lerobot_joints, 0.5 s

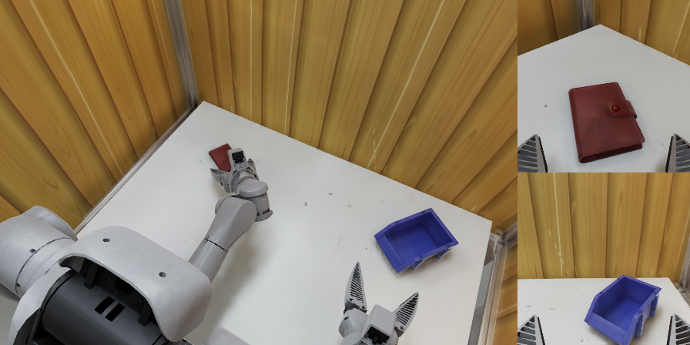R joints -128 4 7 -163 4 -16 5, 342 -263 223, 94 -2 -35, -2 -100 1, 119. L joints 55 -25 7 -105 -7 35 61, 542 268 49, 53 59 -62, 74 -67 -1, 119. Camera -6 -150 974, 50 29 -81, 50 -87 0
{"right_j1.pos": -127.9, "right_j2.pos": 4.0, "right_j3.pos": 7.2, "right_j4.pos": -163.5, "right_j5.pos": 4.1, "right_j6.pos": -16.1, "right_j7.pos": 4.8, "right_grip.pos": 99, "left_j1.pos": 55.2, "left_j2.pos": -25.3, "left_j3.pos": 6.7, "left_j4.pos": -105.2, "left_j5.pos": -6.7, "left_j6.pos": 34.6, "left_j7.pos": 60.6, "left_grip.pos": 99}

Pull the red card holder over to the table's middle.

{"right_j1.pos": -127.9, "right_j2.pos": 4.0, "right_j3.pos": 7.2, "right_j4.pos": -163.5, "right_j5.pos": 4.1, "right_j6.pos": -16.1, "right_j7.pos": 4.8, "right_grip.pos": 99, "left_j1.pos": 49.3, "left_j2.pos": -24.1, "left_j3.pos": 2.9, "left_j4.pos": -93.8, "left_j5.pos": -8.4, "left_j6.pos": 26.8, "left_j7.pos": 61.3, "left_grip.pos": 93}
